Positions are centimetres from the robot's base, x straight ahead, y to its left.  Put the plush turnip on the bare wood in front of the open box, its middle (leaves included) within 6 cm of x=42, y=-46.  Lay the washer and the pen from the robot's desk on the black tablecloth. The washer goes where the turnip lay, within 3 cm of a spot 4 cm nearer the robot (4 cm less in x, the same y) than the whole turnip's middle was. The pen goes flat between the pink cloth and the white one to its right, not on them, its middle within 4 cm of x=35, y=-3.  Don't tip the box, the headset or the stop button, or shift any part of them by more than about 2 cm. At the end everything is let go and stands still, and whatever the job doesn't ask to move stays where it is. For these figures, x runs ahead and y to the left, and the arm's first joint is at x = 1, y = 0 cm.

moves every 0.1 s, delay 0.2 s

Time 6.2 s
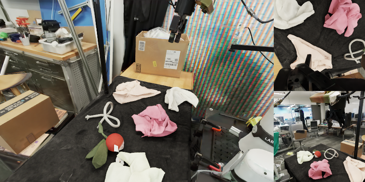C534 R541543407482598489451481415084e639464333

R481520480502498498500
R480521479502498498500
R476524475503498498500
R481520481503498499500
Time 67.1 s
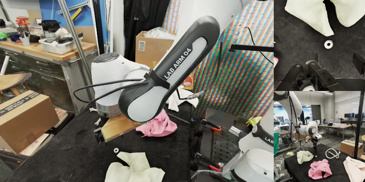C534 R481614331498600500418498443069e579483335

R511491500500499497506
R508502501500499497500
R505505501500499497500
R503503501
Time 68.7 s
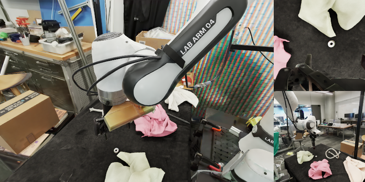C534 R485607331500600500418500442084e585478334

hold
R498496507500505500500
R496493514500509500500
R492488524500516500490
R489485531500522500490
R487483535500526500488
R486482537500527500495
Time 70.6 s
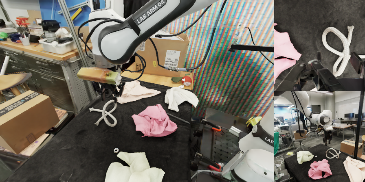C534 R471597371500600499404500527050e578484342

R489506518501514500500
R491507515500512500500
R493506513500511500500
R494505512500510500500
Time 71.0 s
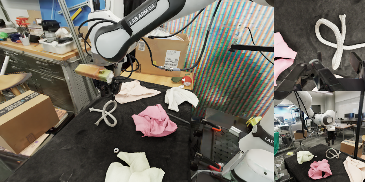C534 R468598376500600500408500539050e575487343

R494505511500509500500
R495504511500509500500
R495505511500509500500
R496504509500507500500
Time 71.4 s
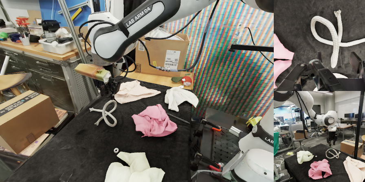C534 R467599379500600500410500544050e574489344

R497503506500505500500
R498502503500504499500
R498501502500504499500
R498501502500504500500
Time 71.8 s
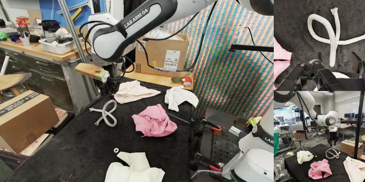C534 R467600381500600499412500547050e573490345

R498501502501504500500
R499501502501503500500
R499501502
R499501502
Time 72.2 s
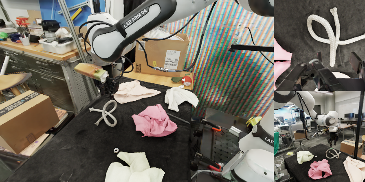C534 R466600381501600499413501549050e572491345

hold
hold
hold
hold
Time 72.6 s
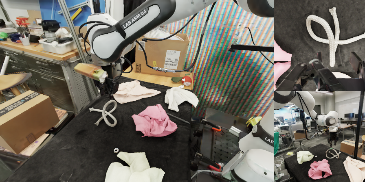C534 R466600381501600500413501550050e572491345

R500510501500500500494
R499522502500500500494
R498530502500500500492
R496533501
R495524500
R495519499
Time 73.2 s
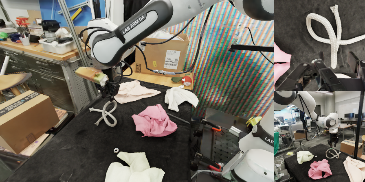C534 R467607382502600500414502550039e570493345

R495515499
R495510498
R495507498499500503461
R495503498499500503461
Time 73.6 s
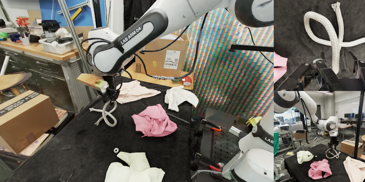C534 R467612382503600501414502550039e568496346

R495501497499500503464
R496500497499500502474
R496500497499500502484
R497500497499500502488
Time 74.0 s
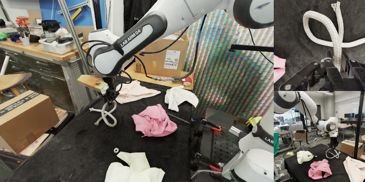C534 R466613382502600501413502550014e568496346

R498501497499500502488
R500501498499500501488
R501501499
R502501499
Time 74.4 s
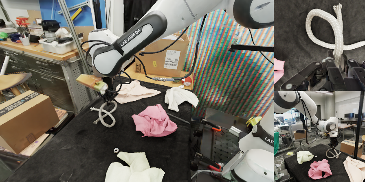C534 R465613382500600500414500551012e568496346

R502501499
R502501499
R502500498500495500490
R501499496500491500490
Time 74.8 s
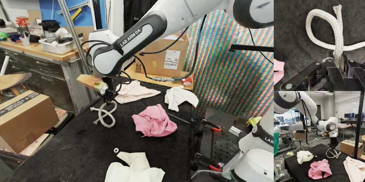C534 R465613382500600500414500551012e568496346

R501497494500487500490
R501496493500484500490
R501496493501482500490
R502496493501481500490
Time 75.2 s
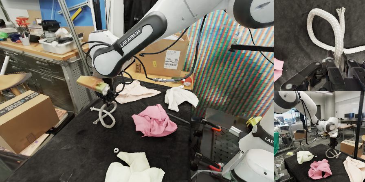C534 R465614380500600499409500541012e568496346

R503497494501481499490
R504498494502480499490
R505497498502486499490
R505497500502491499490
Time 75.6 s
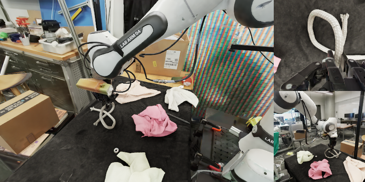C534 R464614377500600498403500524012e568496346

R505496502502495499490
R505496503502497499490
R505496503502498499490
R505495503
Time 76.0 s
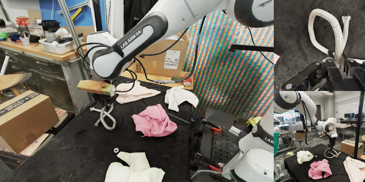C534 R464614376500600498402500518012e568496346

R505495502
R504496501
R503497500
R502498500
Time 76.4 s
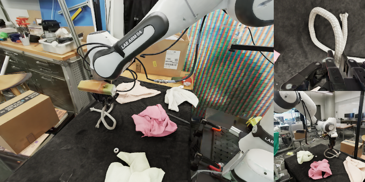C534 R465614377500600500401500516012e568496346

hold
hold
hold
hold
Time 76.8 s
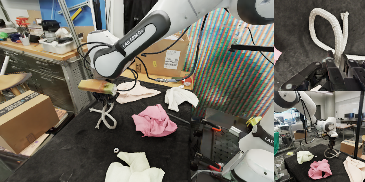C534 R465613377500600500401500516012e569495346

R500496500
R500492500
R500489500
R500486500
R501489499
R502493499
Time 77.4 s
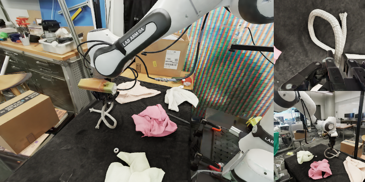C534 R465611377499600500401499516012e569494346

R503496499
R503499499
R502499500
hold
